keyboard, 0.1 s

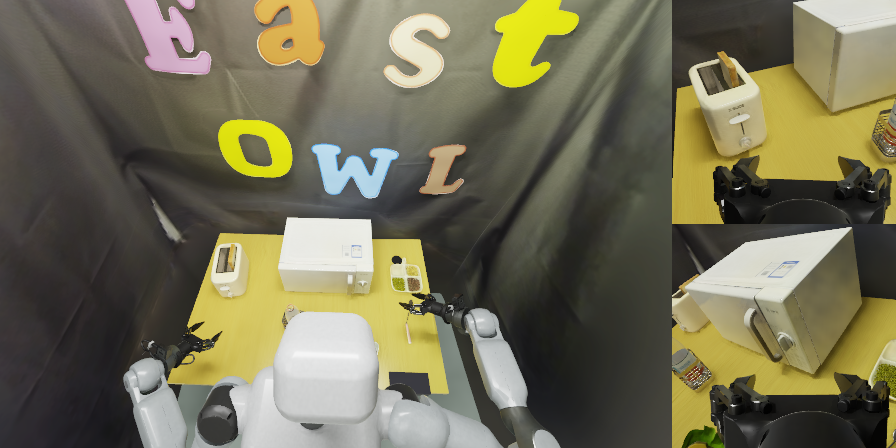R 300 1121 493, -64 56 52, 75 32 58, 89. L -490 1151 385, 33 58 75, 91 2 -42, 89. Camera 1382, 0 78 62, 100 0 0

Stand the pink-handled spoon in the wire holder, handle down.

R> a6 f16 w2 k5
